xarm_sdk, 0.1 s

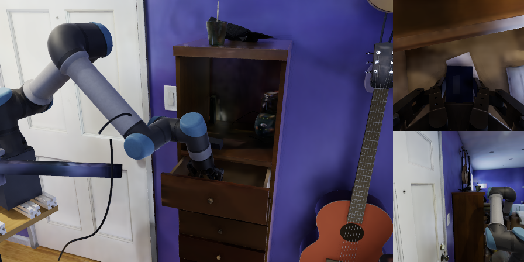R 708 330 -76, -2 41 -91, 100 5 0, 49. Camera 1214 -542 493, -51 79 -35, 84 54 0
arm.set_servo_cartesian([708.2, 330.0, -76.3, -179.9, -23.9, 93.0])
arm.set_gripper_position(485)

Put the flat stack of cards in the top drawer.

arm.set_servo_cartesian([708.5, 330.0, -76.3, -179.9, -23.9, 93.0])
arm.set_gripper_position(703)
